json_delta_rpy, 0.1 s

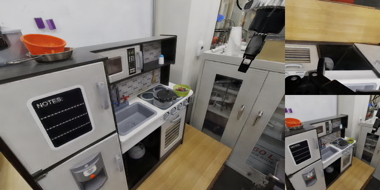R 396 -128 376, 10 21 -97, -14 97 19, 88. Camera 300 385 530, 67 -56 -49, -66 -75 -4

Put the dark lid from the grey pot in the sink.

{"arm": {"position": {"x": 22.6, "y": -2.6, "z": -9.5}, "rotation": {"roll": -0.7, "pitch": -1.2, "yaw": -0.8}, "grip": 1.00}}
